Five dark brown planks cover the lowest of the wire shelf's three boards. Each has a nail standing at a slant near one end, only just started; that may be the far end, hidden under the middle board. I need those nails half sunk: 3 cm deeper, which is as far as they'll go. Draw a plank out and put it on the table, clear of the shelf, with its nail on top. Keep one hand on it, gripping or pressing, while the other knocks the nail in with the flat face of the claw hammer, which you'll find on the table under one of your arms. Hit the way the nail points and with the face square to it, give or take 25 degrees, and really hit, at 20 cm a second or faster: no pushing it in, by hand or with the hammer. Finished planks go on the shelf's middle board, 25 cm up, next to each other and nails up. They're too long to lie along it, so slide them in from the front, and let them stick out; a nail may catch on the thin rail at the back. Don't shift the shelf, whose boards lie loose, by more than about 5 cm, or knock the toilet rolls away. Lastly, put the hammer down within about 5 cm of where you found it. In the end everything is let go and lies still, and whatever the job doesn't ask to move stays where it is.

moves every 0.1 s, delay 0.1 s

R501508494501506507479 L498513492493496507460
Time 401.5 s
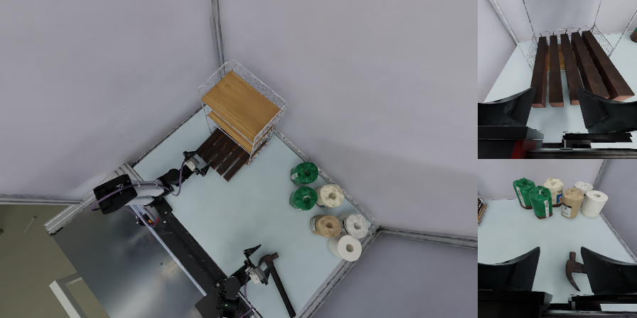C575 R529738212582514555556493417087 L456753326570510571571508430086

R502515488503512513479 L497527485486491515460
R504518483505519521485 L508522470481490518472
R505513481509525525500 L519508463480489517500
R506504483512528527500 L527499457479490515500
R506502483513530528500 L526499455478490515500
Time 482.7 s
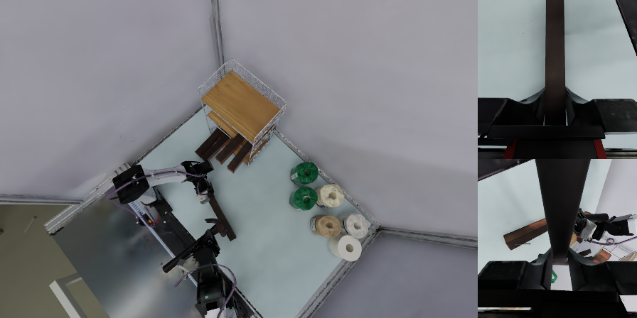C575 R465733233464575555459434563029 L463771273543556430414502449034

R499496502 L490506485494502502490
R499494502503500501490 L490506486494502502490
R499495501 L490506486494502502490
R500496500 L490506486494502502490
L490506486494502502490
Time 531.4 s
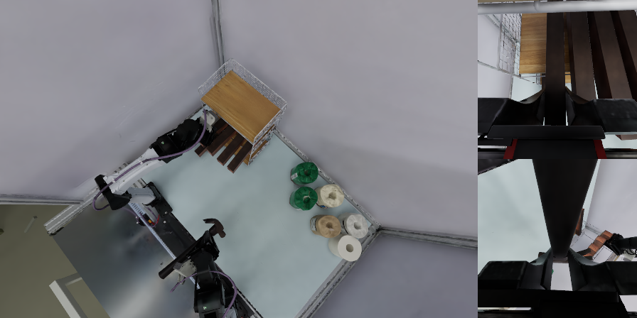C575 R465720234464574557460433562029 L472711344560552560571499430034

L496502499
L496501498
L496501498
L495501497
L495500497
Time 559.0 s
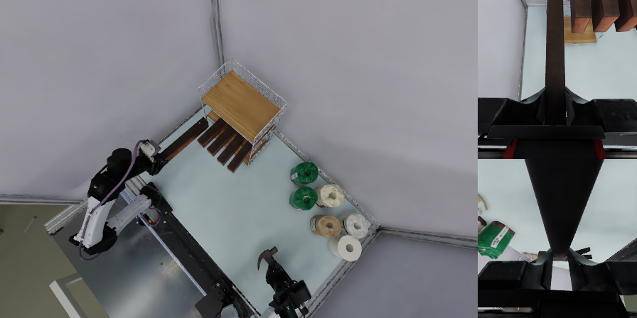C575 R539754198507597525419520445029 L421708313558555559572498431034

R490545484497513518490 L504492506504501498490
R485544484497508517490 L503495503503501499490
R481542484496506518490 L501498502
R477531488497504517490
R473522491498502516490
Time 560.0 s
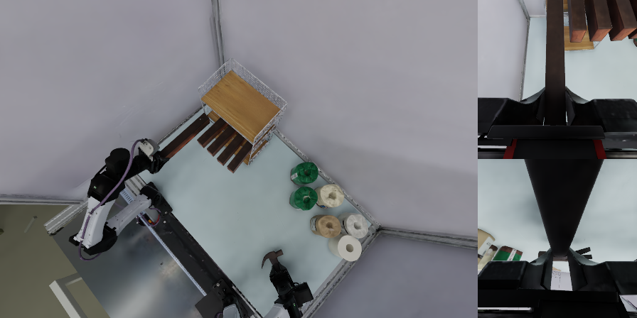C575 R544769193504597522410513457029 L422705315561551561572498430034

R474507495498502514490
R480503497499502511490
R486500498499502507490
R490499498499501505490
R494500498499500503490
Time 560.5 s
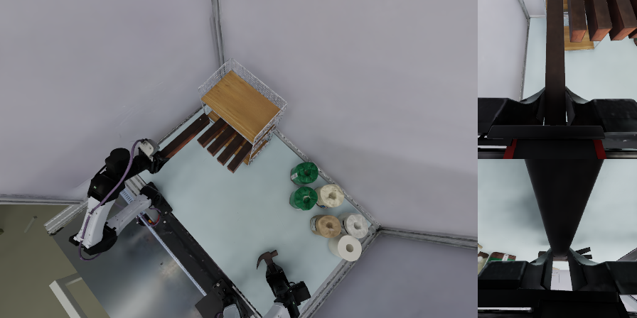C575 R538771192494598521409503458029 L422705315561551561571499430034

R497499499
hold
hold
hold
hold
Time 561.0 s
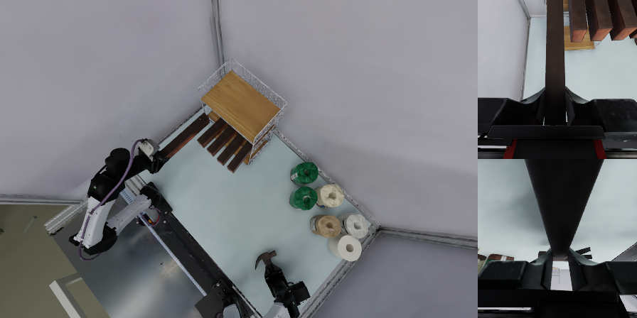C575 R536771191491597521409501459029 L422705315561551561572499430034

hold
L505497505503500497490
L509494510508500493490
L515495519508498494490
L519497527507497495490
L525497533504497497490
L529499539502496497490
L534501543500496498490
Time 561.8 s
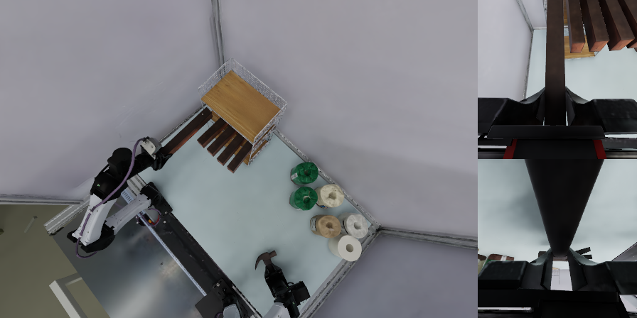C575 R536771191491597521409501459029 L427703320562544565571502430034

L537498543501497497490
L538493542502497497490
L538485541504498495490
L537480539504498496490
L535483537502498497490
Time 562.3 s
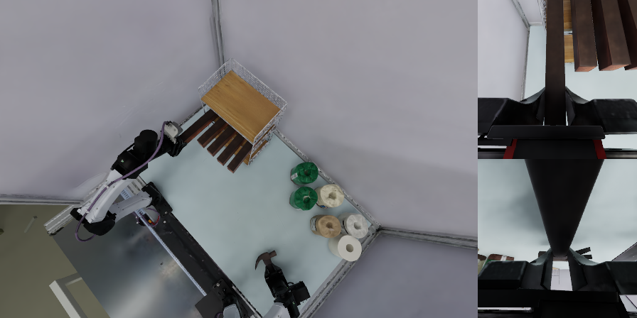C575 R536771191491597521409501459029 L440709335559552561572501430034

L532489533499498500490
L528495529497498502490
R503503501 L524495525497498501490
R504506501501501498490 L520495521
R504509501 L517495517500498498490
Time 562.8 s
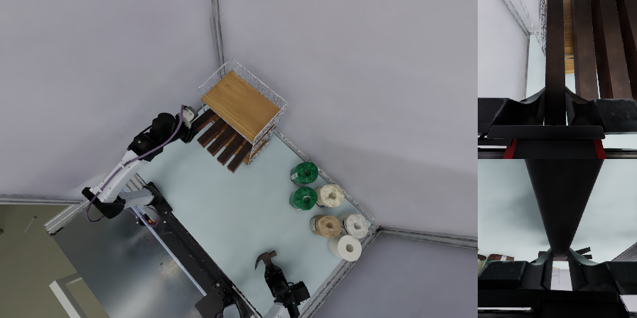C575 R536771191492597521409501459029 L452707348557556560572502430034

R503512501 L516495516501499497490
R500515500 L515498513502499496490
R497518499 L515500512503500495490
R493519498499500503490 L513507507502501494490
R492519497499501503490 L512514502501502494490
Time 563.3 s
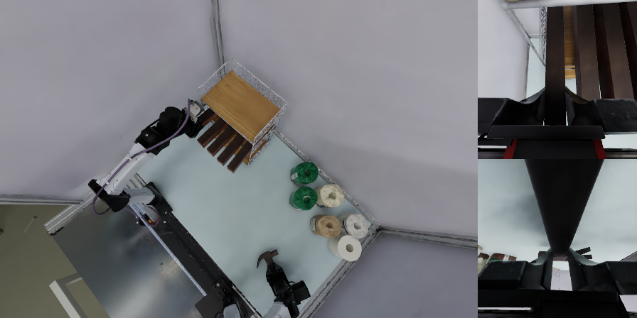C575 R538773192494597522409504459029 L457708353557555561572502430034

R493515498499501503490 L511515500500502495490
R494512498 L508511498499502496490
R495509498 L505505496499501497490
R495508498 L504505496
R494507498 L504505496
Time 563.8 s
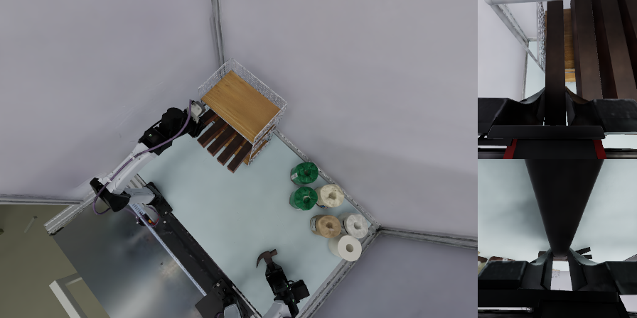C575 R538775192494597521409503459029 L459710354559553561571501430034

R494507498 L504505496
R494507498 L503504495
R495505498 L501502495
R498503499 L499501495
R499502499 L498500495
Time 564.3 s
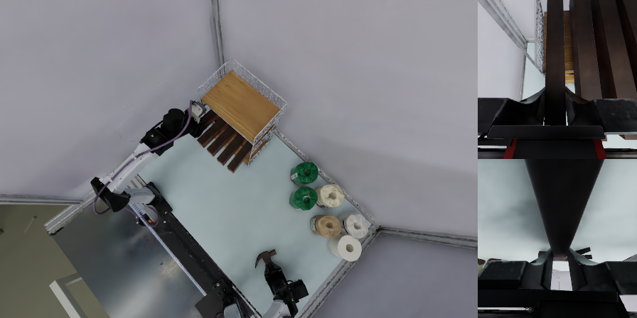C575 R537777192492597521409502459029 L460711354560551561571500430034

R499502499 L498500496
R499502499 L498500497
R499501499 L498500497
L497500498
R500501498 L498500499
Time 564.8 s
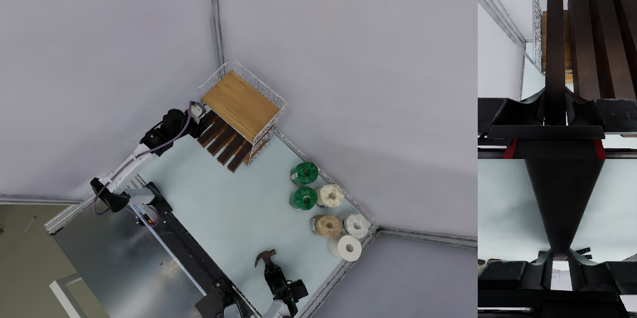C575 R536777192492597522409501459029 L460711353561551560571499429034

L498501500
hold
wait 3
R500501499499499500527 L499501501500500501514
R500501499499499500527 L499501501500500501507
R500501499499499500525 L499501501500500501507
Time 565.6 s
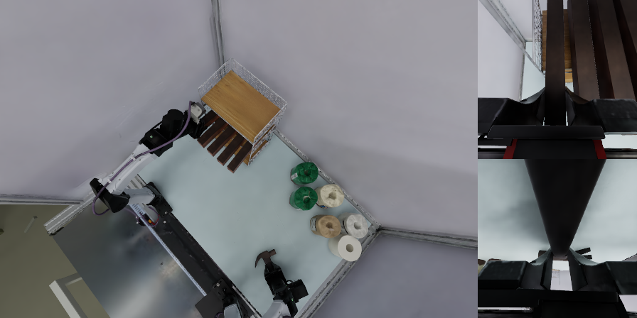C575 R536777192492597522409501459041 L460711353561551560571499429038

L499504500
L499508500497500502500
L499509500497500503500
L499509500497500503500
L496503496496500504500
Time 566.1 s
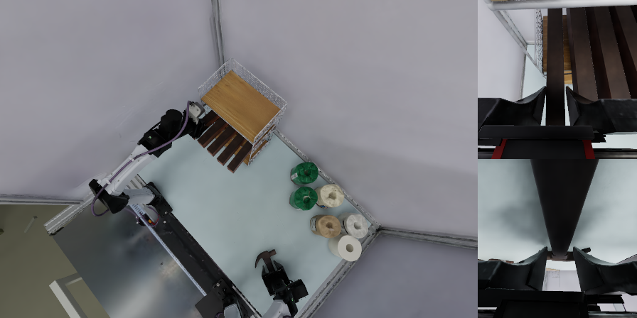C575 R536777192491597522409501459055 L460709353562549561571499429041

L493496493495500505500
R496490497499500502532 L491486491496500504500
R491480496498500504532 L489480489497500503500
R491466496498500504522 L480488479497500503500
R495454498 L471495468497500503500
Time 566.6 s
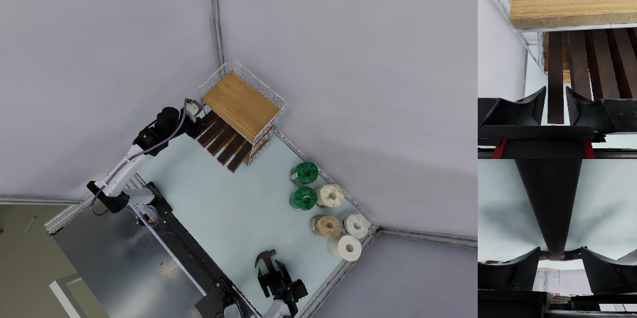C575 R534776191488597521409497459086 L458703351562550561570499429041

R499447499 L462501457497500502500
R498446498 L457504450497501502500
R496448498 L455511449496501503500
R495450497499500501500 L456516452495500504500
R498454499500500499500 L457523454494500505540
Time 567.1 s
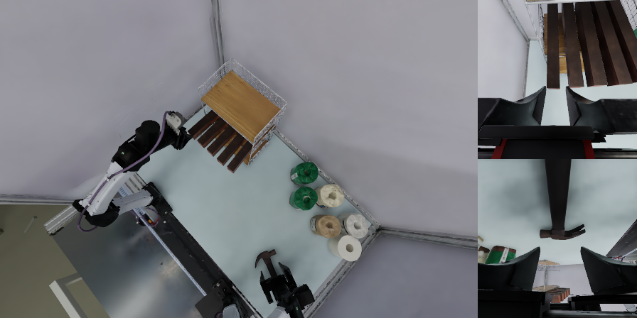C575 R536759192489597521409498459086 L445697336563548561570500428041

R502458500501500497500 L457525454494500505540
R501471500 L464524462495500504534
R499481499 L471522470496499503507
R497489498 L483521483495500503500
R497490499 L492522493494500504500
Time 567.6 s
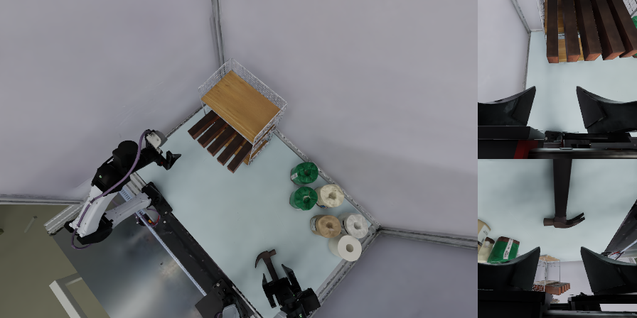C575 R537749192490597521409499459086 L431698321563546562570500429085

R499490499 L497520498494500504500
R500490500 L500520500494500504500
R501491500501500497500 L500519500494500504500
R502493500 L500518500495500504500
R501497500 L500516500495500503500
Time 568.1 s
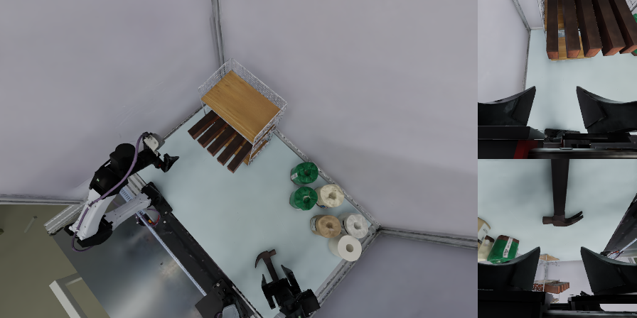C575 R536747192491597522409501459086 L430699319563547562570500429085

L500510500497500502500
L499503500
hold
hold
hold
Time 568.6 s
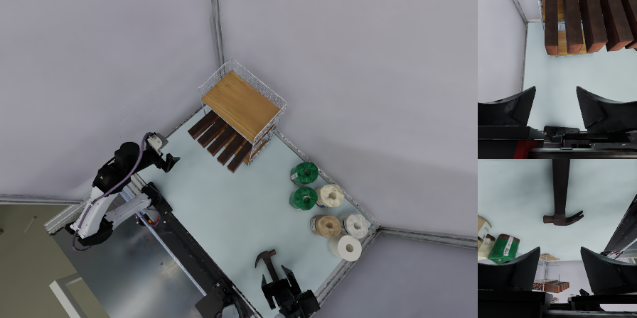C575 R537747192492597522409501459086 L430703319561551560570499429085

hold
hold
hold
hold
hold
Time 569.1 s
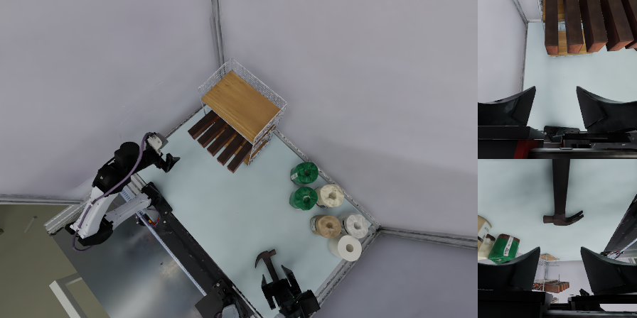C575 R537747192492597522409501459086 L430703320562551560570499429085

hold
hold
hold
hold
hold
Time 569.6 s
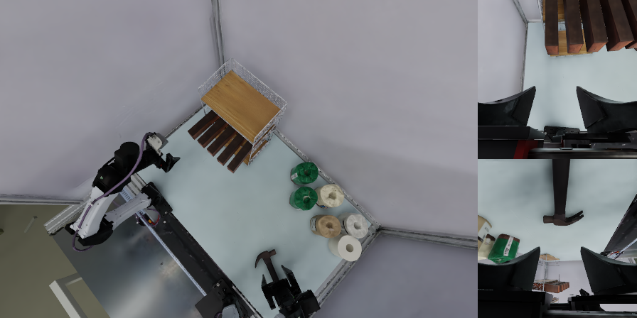C575 R537747192492597522409501459086 L430703320562551560570499429085

hold
hold
hold
hold
hold
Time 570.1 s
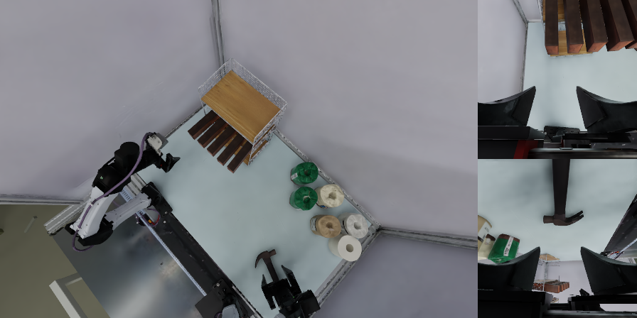C575 R537747192492597522409501459086 L430703320562551560570499429085

done
